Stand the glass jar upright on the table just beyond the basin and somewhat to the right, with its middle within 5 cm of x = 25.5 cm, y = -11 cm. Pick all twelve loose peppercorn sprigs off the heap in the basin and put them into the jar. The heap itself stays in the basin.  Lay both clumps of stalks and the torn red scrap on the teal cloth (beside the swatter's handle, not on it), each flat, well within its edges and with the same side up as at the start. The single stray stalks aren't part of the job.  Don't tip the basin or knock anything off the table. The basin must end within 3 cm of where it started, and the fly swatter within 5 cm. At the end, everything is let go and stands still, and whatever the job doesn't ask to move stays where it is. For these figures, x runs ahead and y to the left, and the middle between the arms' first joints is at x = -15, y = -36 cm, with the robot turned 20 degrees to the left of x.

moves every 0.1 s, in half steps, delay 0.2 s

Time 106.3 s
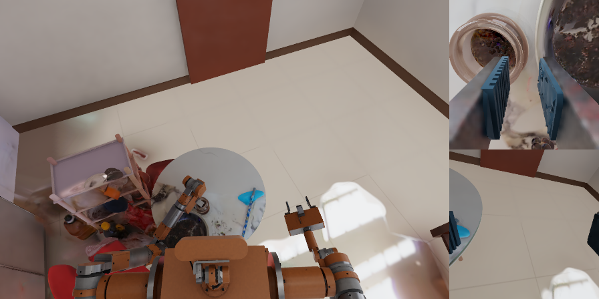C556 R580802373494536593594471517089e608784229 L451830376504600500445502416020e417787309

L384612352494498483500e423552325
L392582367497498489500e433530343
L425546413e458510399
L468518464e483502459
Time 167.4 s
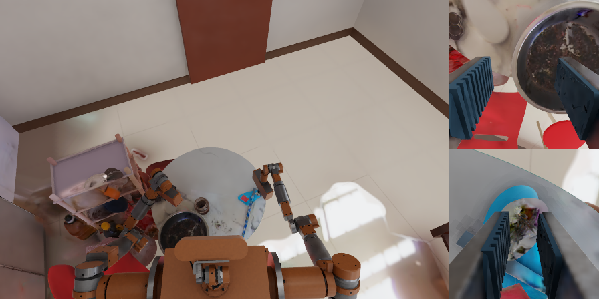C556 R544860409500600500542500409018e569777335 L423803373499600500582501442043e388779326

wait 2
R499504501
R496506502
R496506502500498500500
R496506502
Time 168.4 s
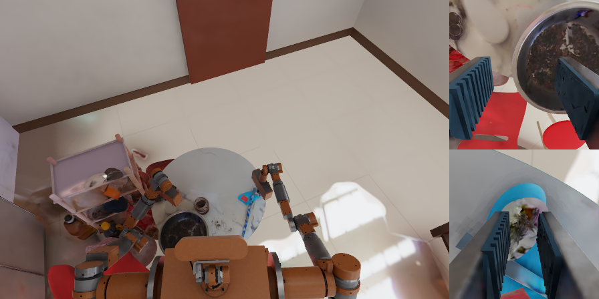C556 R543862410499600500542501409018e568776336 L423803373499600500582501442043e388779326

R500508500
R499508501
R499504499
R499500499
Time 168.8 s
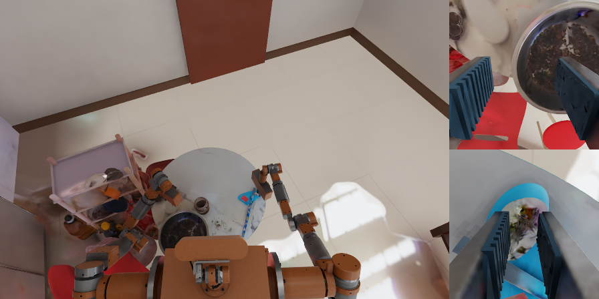C556 R543864410499600500542501409018e568775336 L423803373499600500582501442043e388779326

hold
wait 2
R500500500500498500514
R500500500500498500514
R500500500500500500507
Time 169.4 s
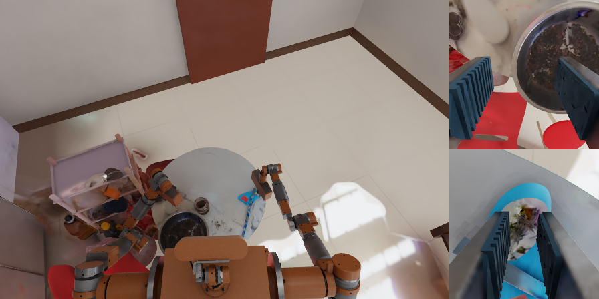C556 R543864410499600500543501410021e568775336 L423803373499600500582501442043e388779326

hold
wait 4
R500480500
R500464500
R501478501
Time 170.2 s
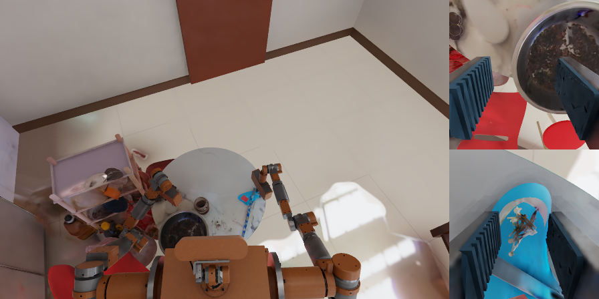C556 R543863410499600500543500410031e568775336 L423803373499600500582501442043e388779326

R500496503
hold
hold
hold
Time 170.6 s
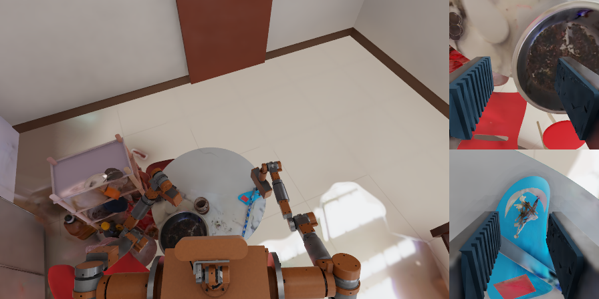C556 R542859410499600501544501410031e568776336 L423803373499600500582501442043e388779326

hold
R484464488500516500518
R468428475500532500518
R462420473500536500509
R461418474500536500500
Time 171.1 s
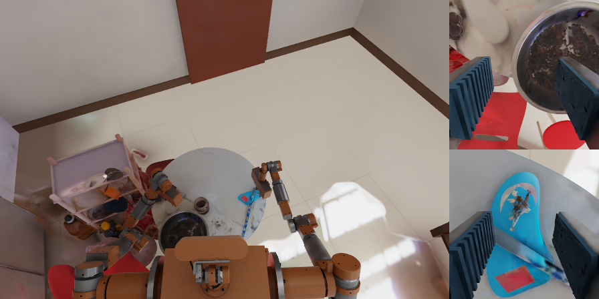C556 R541853408500600500535500406044e568777335 L423803373499600500582501442043e388779326

R477454487503518500500
R493492499
hold
hold
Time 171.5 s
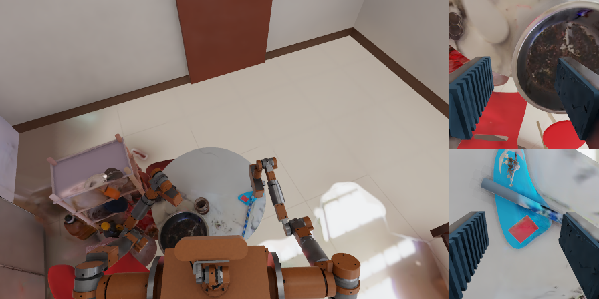C556 R533840404499600502517502401049e563778332 L423803373499600500582501442043e388779326

hold
R494504497500502500500e497500500
R478512488499506499500e489502495
R460524473499512499500e477506487
R439534459499518499500e468512475
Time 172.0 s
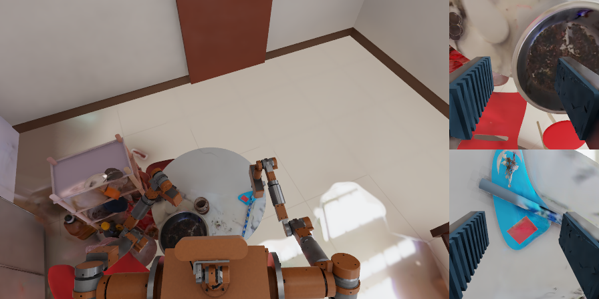C556 R533841404500600501515501401049e563778331 L423803373499600500582501442043e388779326

R424542447499522499500e458512469
R411544437499524499500e452512463
R403544428499526499500e451512459
R402540424500526500500e448510456
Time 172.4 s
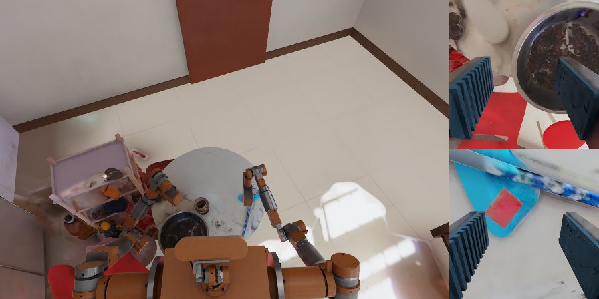C556 R520849395501600500499500400049e556781326 L423803373499600500582501442043e388779326

R402536421500526500500e449508455
R400532419500526500500e451504456
R409524425501524501500e455502457
R417518433500522503500e461502460
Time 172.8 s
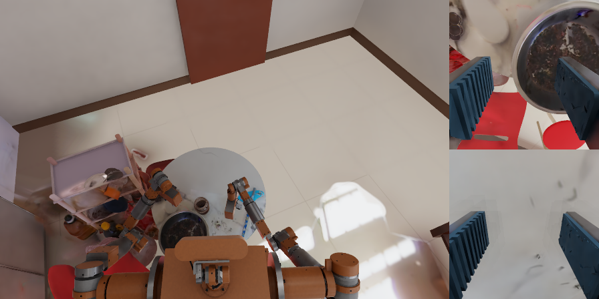C556 R499857378502600500478500402049e545783317 L423803373499600500582501442043e388779326

R432514441500518503500e465500467
R449508458501512501500e475500474
R470504474501506501500e487500485
R488500489e497500494
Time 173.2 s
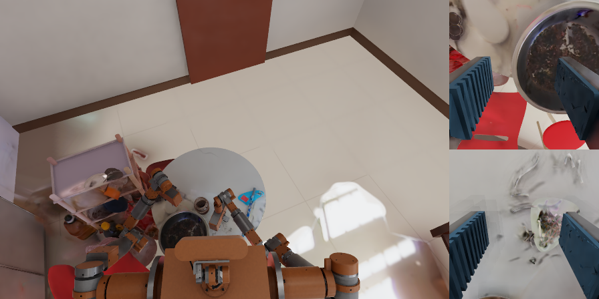C556 R483861365500600500463500407049e538783310 L423803373499600500582501442043e388779326

hold
hold
hold
hold
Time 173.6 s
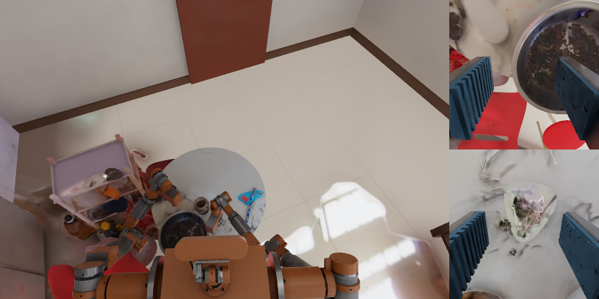C556 R480861362500600501462501408049e536783308 L423803373499600500582501442043e388779326

R501502499500496500500
R503506497500492500500
R506508497500490500500
R504508496500488500500
R503504497500492500500
R504504498500494500500
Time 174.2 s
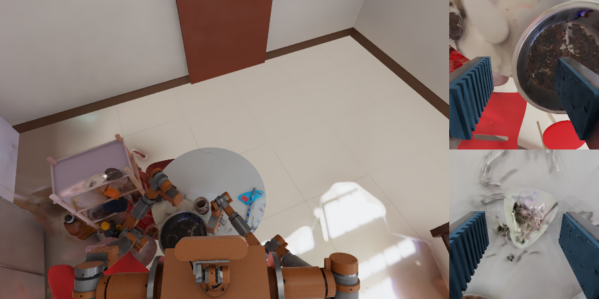C556 R481862362500600501466501406049e537783307 L423803373499600500582501442043e388779326

R504506498500492500500
R503506497499492499500
R501506499
R500506500
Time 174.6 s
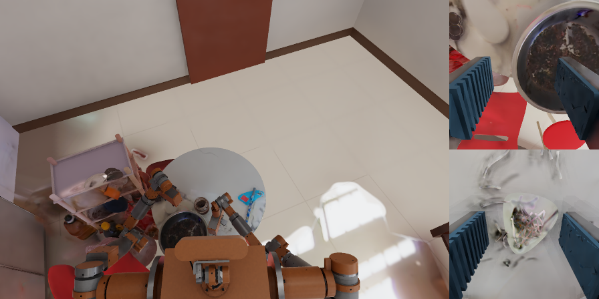C556 R482863362500600501471501404049e537784307 L423803373499600500582501442043e388779326

R500506500
R500506500
R500506500
R500506500
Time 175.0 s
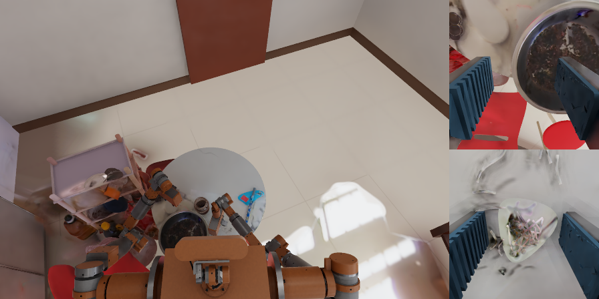C556 R482865361501600500472501404049e537784307 L423803373499600500582501442043e388779326

R500506500
R500506500
R500500500
R500500500500500500500
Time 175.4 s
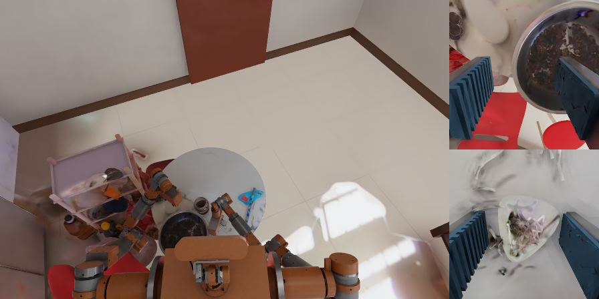C556 R481865361501600500472500404049e537784308 L423803373499600500582501442043e388779326

hold
R500498500
R501498499
hold
